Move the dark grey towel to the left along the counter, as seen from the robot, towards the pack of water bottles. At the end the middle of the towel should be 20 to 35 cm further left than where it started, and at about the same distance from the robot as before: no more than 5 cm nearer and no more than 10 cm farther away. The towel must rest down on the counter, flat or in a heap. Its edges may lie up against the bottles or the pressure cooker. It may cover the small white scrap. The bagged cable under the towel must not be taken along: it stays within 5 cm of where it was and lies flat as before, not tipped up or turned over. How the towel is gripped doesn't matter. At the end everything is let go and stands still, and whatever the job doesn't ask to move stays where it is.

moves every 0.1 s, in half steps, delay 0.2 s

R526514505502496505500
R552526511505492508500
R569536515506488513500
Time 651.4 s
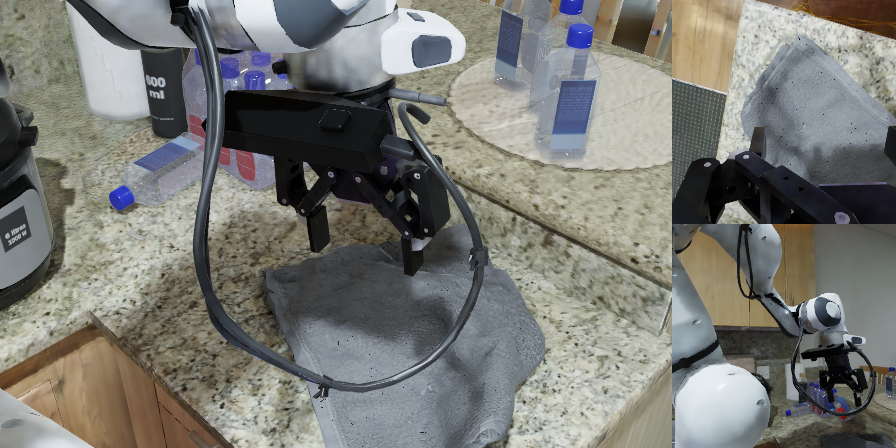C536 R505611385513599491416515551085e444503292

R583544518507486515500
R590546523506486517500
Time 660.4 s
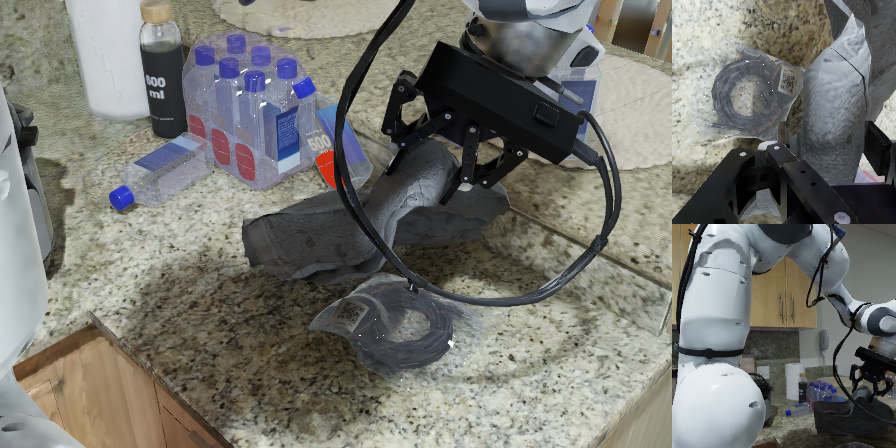C536 R517610421463592515412461525054e471505325

R498480499490502498490
R506490489490502498490
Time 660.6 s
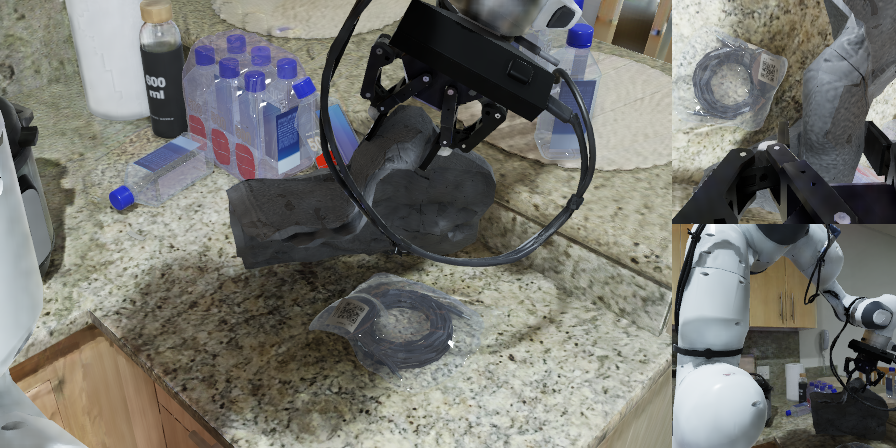C536 R513605426463592515411461525053e470504325

R506492489490502498490
R507490494492502499490
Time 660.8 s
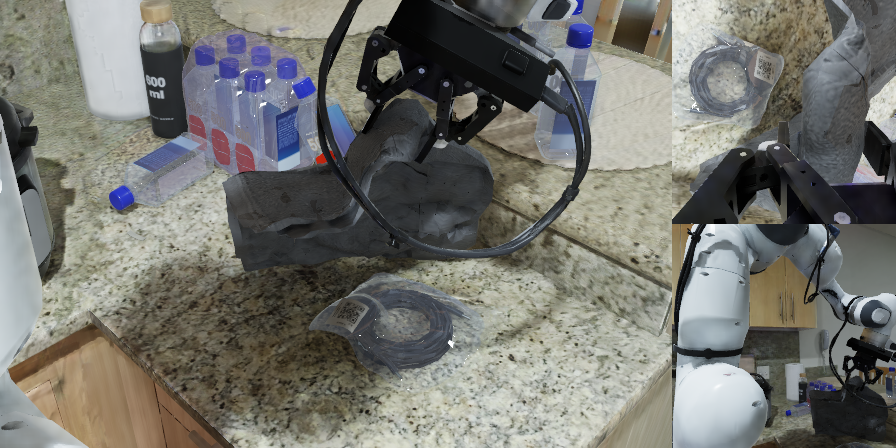C536 R513604426464592514411461525053e469504325

R505492498
R504496501
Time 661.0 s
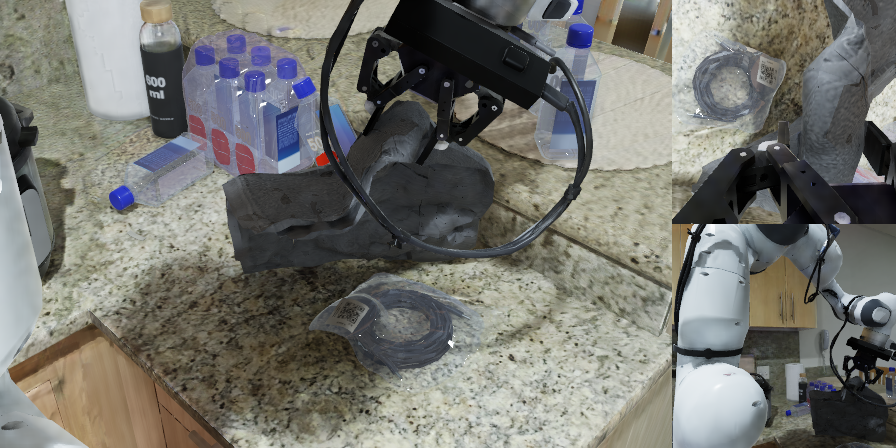C536 R513604425464592512411462526053e469504325

R503500503
R500504504
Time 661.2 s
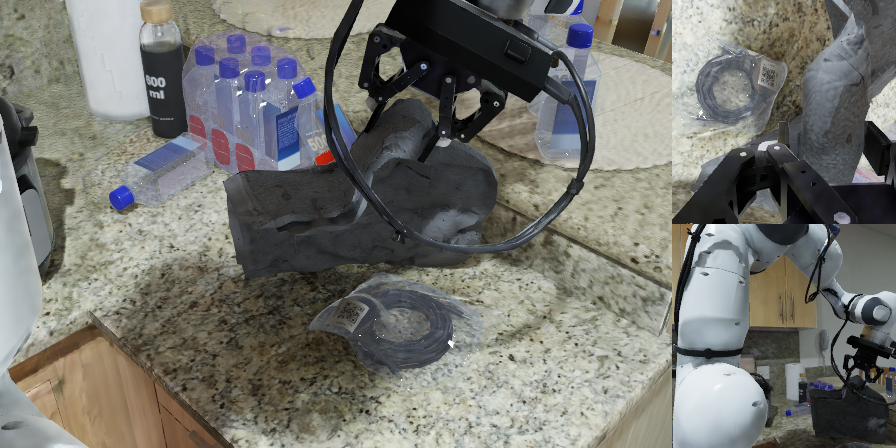C536 R513602425464593511412462528053e469504325

R500504504
R499504504
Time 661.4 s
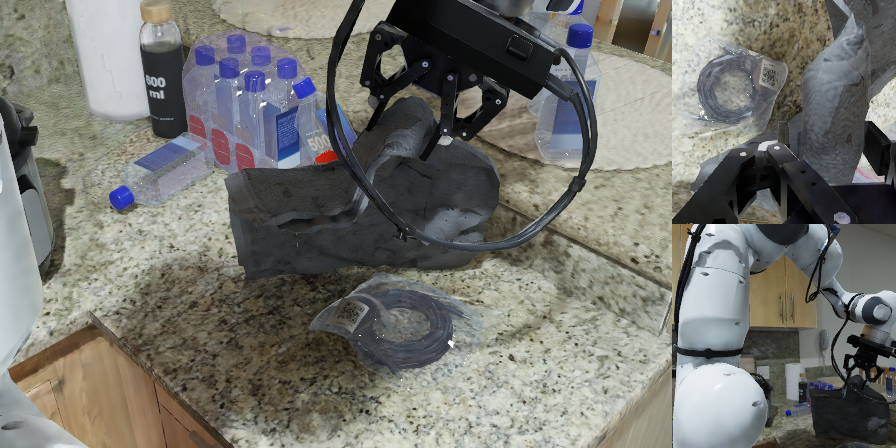C536 R513602425464593511412462528053e469504325

R499504502
hold
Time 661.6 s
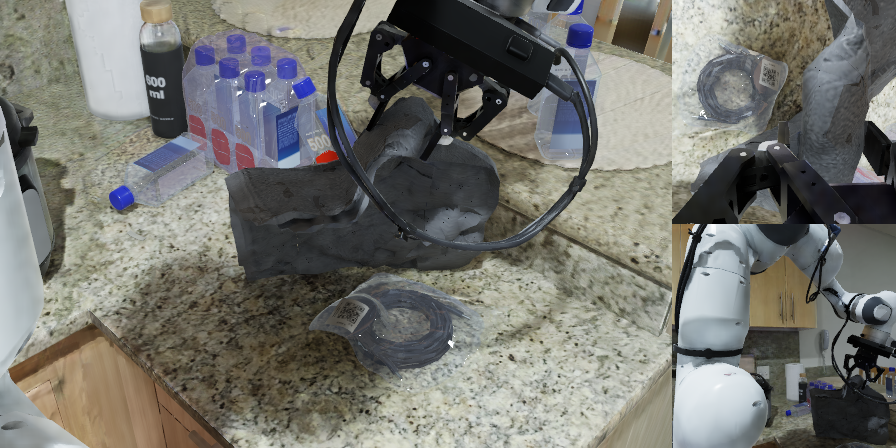C536 R514602425464593511412462528053e470505326

hold
hold
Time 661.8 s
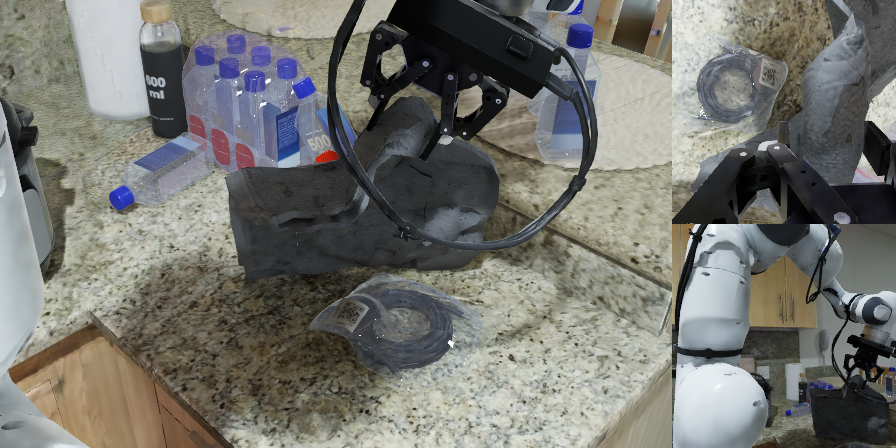C536 R513602425464593511412462528053e470505326

hold
hold
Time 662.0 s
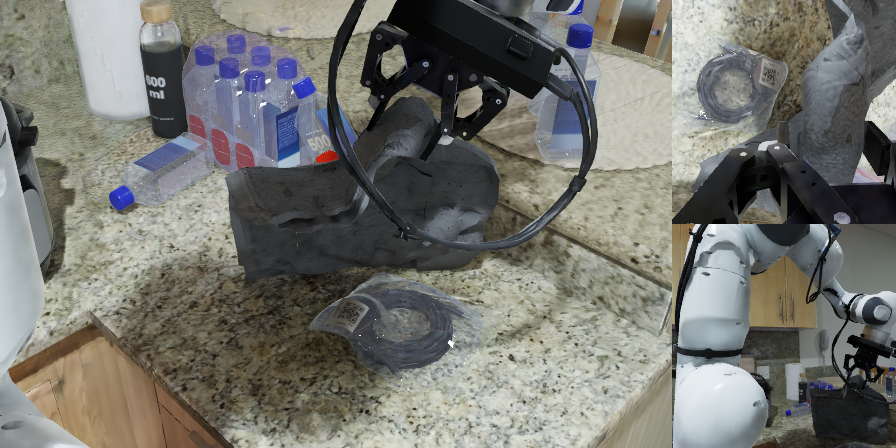C536 R514603425464593511412462528053e470505326

hold
hold
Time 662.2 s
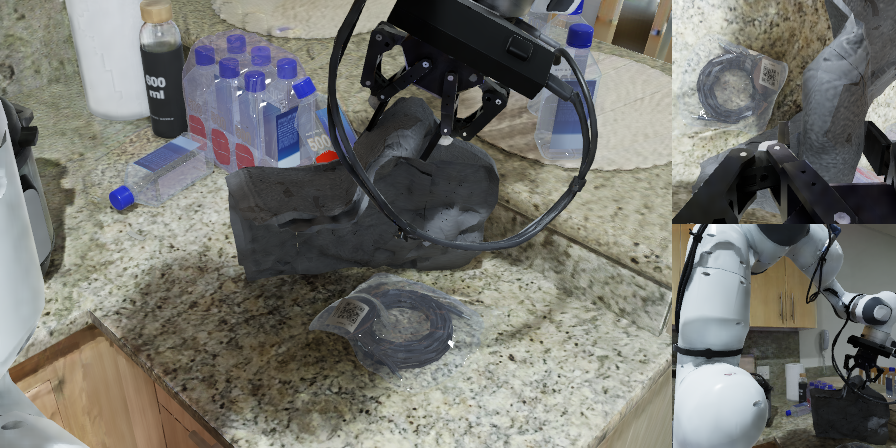C536 R514603425464593511412462528053e470505326

hold
R484480515500508500490
R469456531500518500490
R454442549501526498490
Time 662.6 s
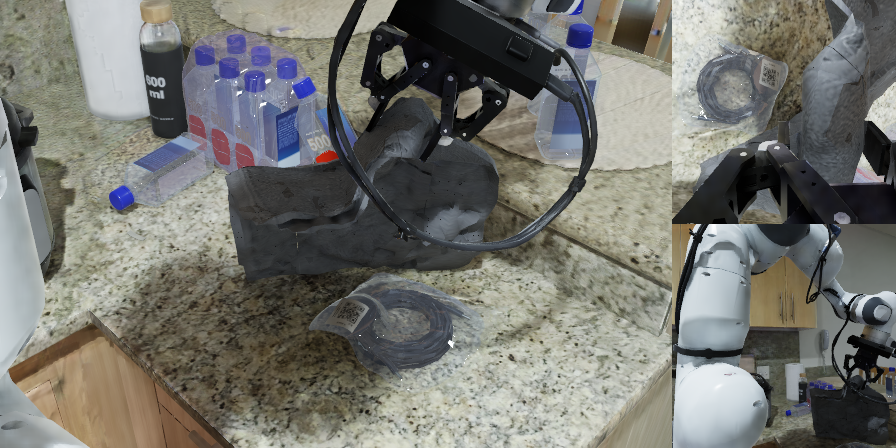C536 R513603425464593511412462528053e470505326

R442434559501530498490
R436432562503530497490
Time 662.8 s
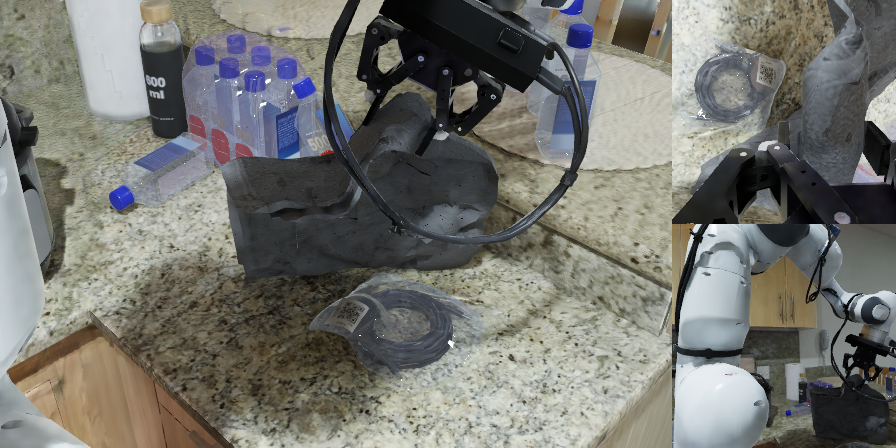C536 R512601427465593511413463532053e469505326

R435438565503532497490
R435444565505532498490
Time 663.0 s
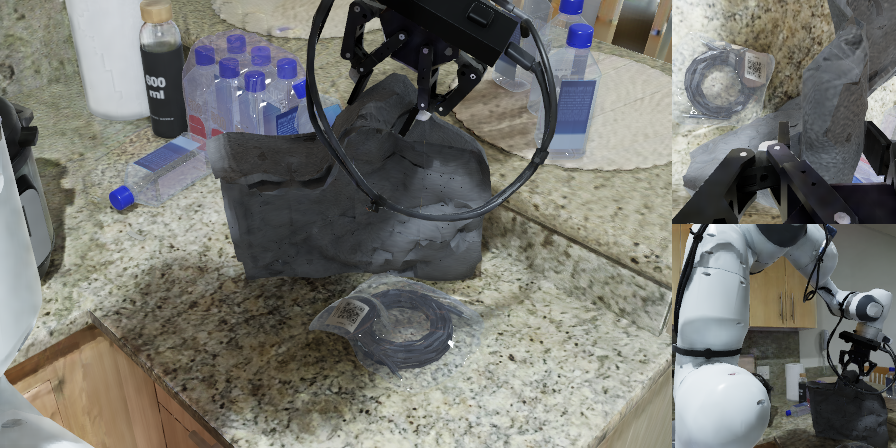C536 R508597432466593512415464538053e468504326

R436450568504534500490
R453460551504526500490
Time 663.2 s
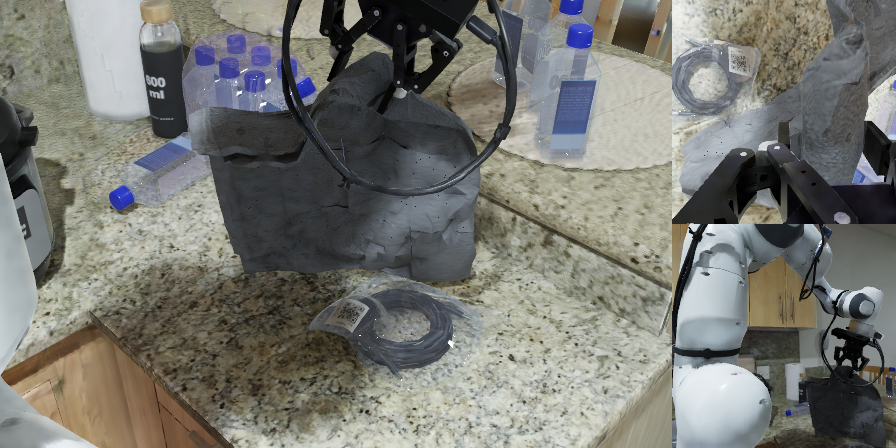C536 R503594437468594514418465544053e466504325

R453464551504526500490
R452466555504528500490
